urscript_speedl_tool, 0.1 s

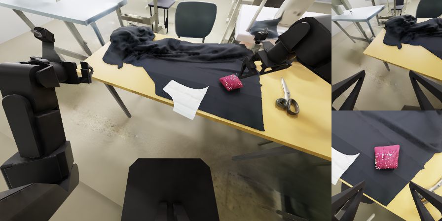R 350 295 339, -5 98 20, 97 0 25, 100. L -333 259 329, -11 53 84, 99 16 3, 99. Base. Camera 413, 0 87 50, 100 0 0

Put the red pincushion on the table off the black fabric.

speedl(in_tool([0.000, 0.000, 0.000, 0.00, 0.00, 0.00]), a=5) # right
rq_move(2) # right
speedl(in_tool([0.000, 0.000, 0.000, 0.00, 0.00, 0.00]), a=5) # left
rq_move(2) # left
set_base([0.048, -0.010, 0.04])
